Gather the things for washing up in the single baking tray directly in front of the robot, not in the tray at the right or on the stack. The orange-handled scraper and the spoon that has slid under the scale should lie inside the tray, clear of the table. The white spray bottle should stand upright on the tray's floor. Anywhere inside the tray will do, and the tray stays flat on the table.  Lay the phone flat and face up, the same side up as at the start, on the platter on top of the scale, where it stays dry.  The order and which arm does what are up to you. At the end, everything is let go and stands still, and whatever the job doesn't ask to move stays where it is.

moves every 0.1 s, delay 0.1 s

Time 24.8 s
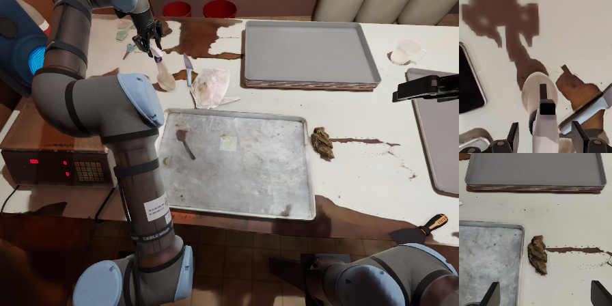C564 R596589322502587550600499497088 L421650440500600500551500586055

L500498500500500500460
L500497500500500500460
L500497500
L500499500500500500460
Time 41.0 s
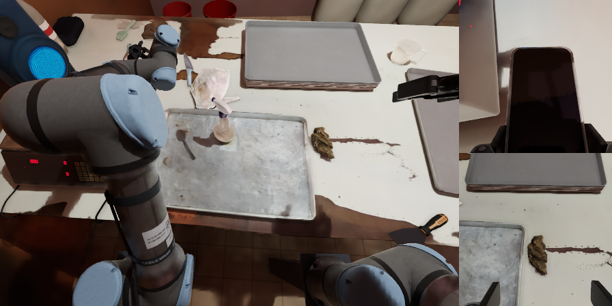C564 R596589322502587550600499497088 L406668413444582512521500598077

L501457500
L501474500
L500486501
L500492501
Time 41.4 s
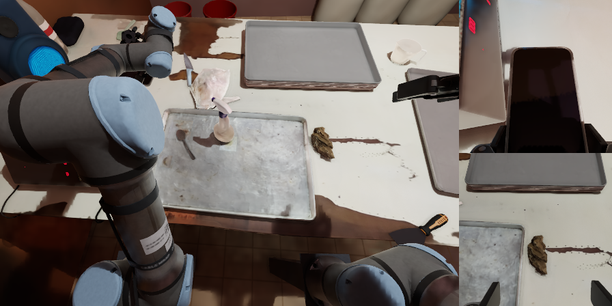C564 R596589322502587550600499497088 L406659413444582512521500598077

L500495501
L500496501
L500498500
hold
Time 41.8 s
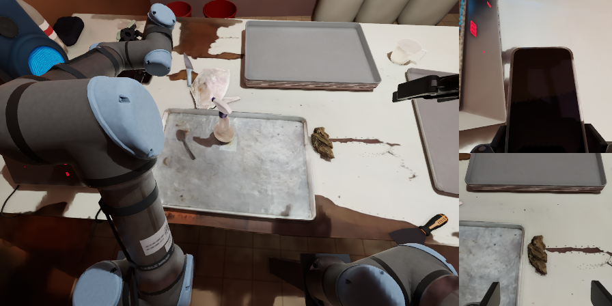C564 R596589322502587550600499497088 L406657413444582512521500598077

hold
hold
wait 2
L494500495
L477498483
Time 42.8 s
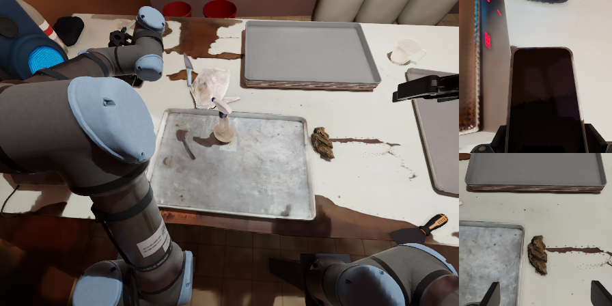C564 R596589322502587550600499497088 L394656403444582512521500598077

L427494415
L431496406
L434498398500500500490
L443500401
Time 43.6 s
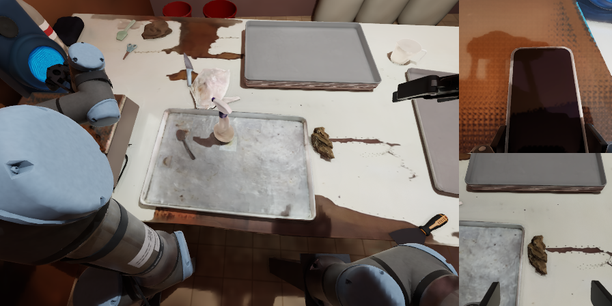C564 R596589322502587550600499497088 L367654364444582512521500598077

L496501492
L498500496
L499500498
hold
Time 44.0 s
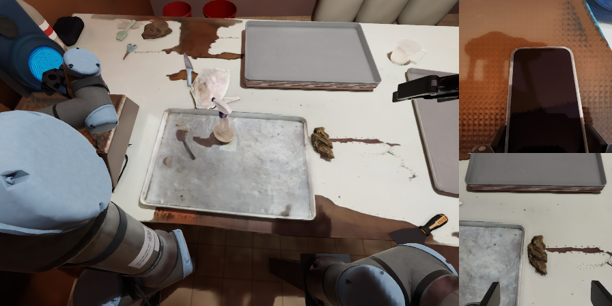C564 R596589322502587550600499497088 L366654362444582512521500598077

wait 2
L500505501
L500510501
L500511501
L501512500
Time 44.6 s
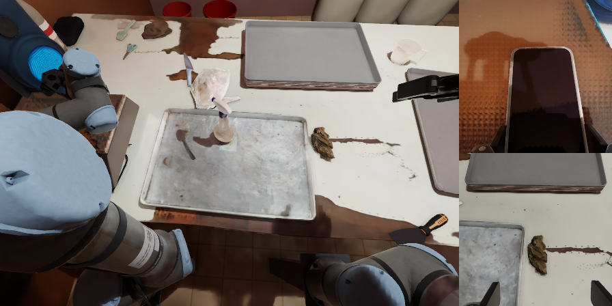C564 R596589322502587550600499497088 L366655362444582512521500598077

L501508500
L501506500
L500503500499500500514
L500502500499500500511
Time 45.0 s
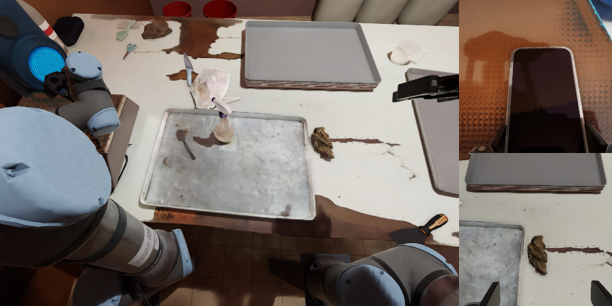C564 R596589322502587550600499497088 L366657362444582512521500598077

L500501500499500500511
L500501501500500500511
L500478501500500500511
L501456501
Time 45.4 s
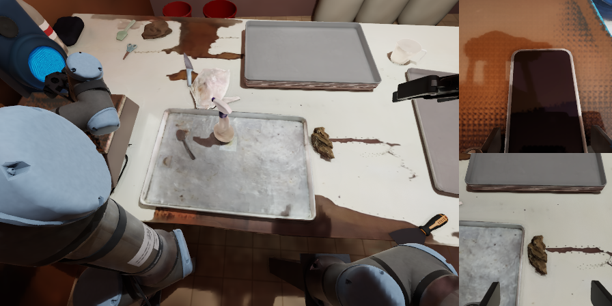C564 R596589322502587550600499497088 L366657362444582512521500598088

L501434501
L501419500
L501434500
L501453499
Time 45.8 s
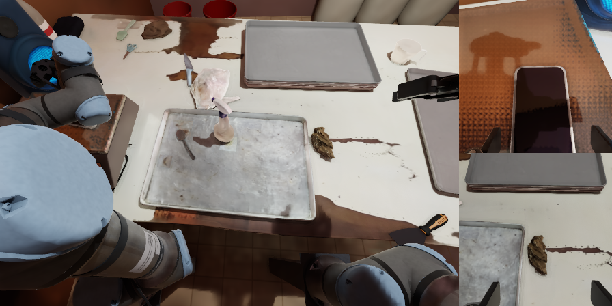C564 R596589322502587550600499497088 L366642362444582512521500598088

L500472499
L500485500
L500492500
L500496500
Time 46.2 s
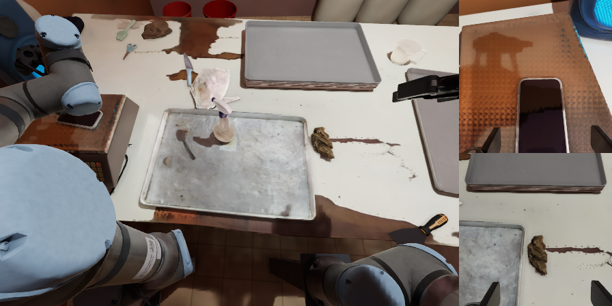C564 R596589322502587550600499497088 L366635362444582512521500598088

L500498500
hold
hold
hold
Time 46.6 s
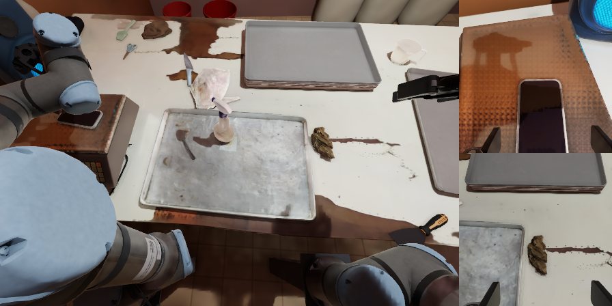C564 R596589322502587550600499497088 L366635362444582512521500598088

hold
R503503501499501500500
R511512505498504500500
R525526510496509500500
R542543515493514500500
R562562516490520501500
R582580512487526502500
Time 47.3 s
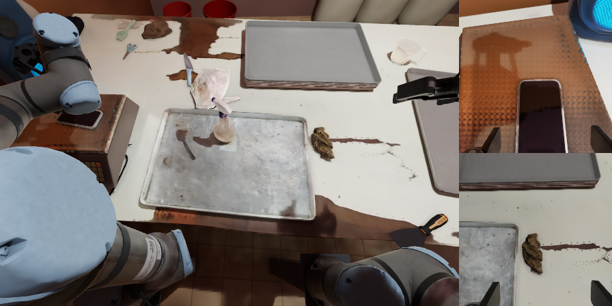C564 R603595325506589546599499489088 L366635362444582512521500598088

R600597503485530503500
R582580498488525503500
R593590485487527504500
R602600468486530506500
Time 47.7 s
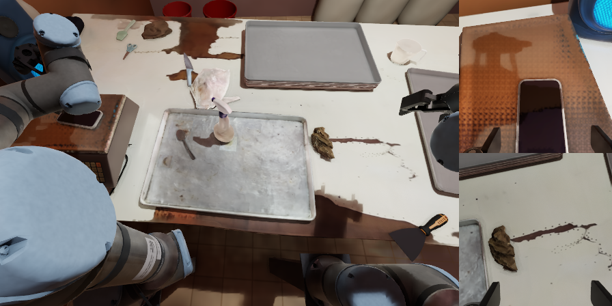C564 R624616326513593533594498467088 L366635362444582512521500598088

R582581470489524505500
R591594453488528507500
R566569461492521506500
R573583443491525508500
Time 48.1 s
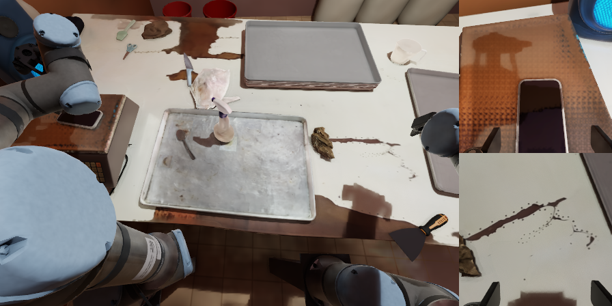C564 R646637318515597520585498447088 L366635362444582512521500598088

R577594425490528509500
R561577435492523508500
R560585420491525509500
R553586410492526510500
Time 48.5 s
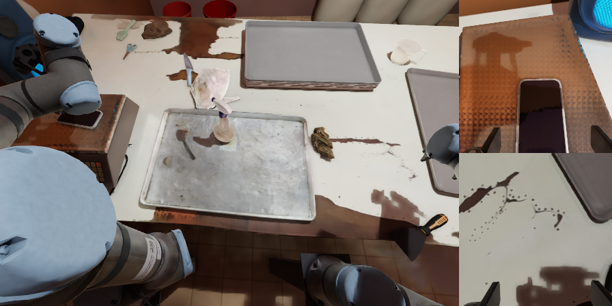C564 R662657303511599510572499431088 L366635362444582512521500598088

R539568427494521508500
R534568421494521509500
R525563424495520509500
R519557428496519508500
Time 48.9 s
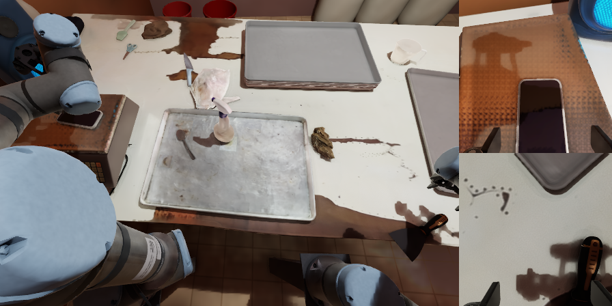C564 R673674284505600503558500418088 L366635362444582512521500598088

R513546441497515506500
R508531460498510504500
R504519476499506503500
R502510487499503502500
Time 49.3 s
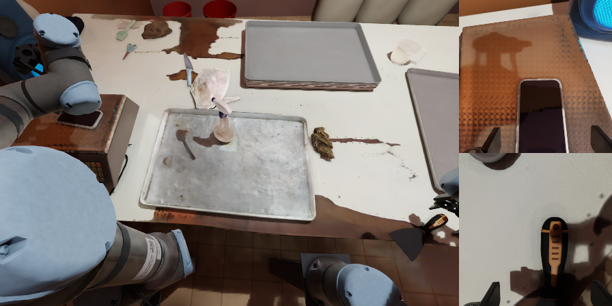C564 R676685271501600500548500412088 L366635362444582512521500598088

R501505494
R500502497
R500501498
hold
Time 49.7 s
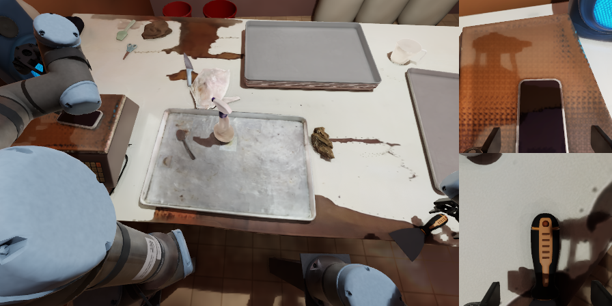C564 R676686269500600500547500412088 L366635362444582512521500598088

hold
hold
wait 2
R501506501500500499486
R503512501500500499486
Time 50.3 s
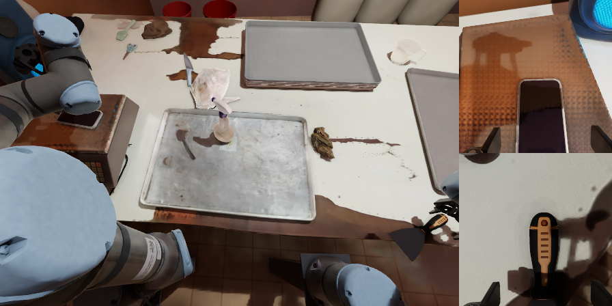C564 R676686269499600500547500412088 L366635362444582512521500598088

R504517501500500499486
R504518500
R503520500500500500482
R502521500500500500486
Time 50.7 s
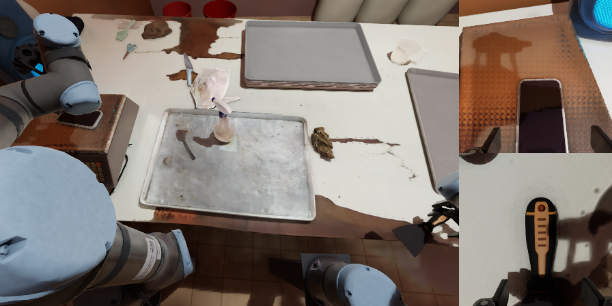C564 R677690270500600500547500412073 L366635362444582512521500598088

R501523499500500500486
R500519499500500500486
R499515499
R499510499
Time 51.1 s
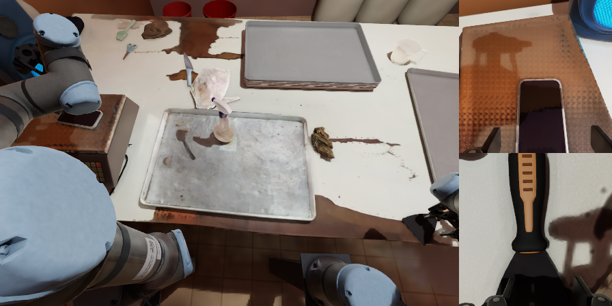C564 R677694270500600500547500412059 L366635362444582512521500598088

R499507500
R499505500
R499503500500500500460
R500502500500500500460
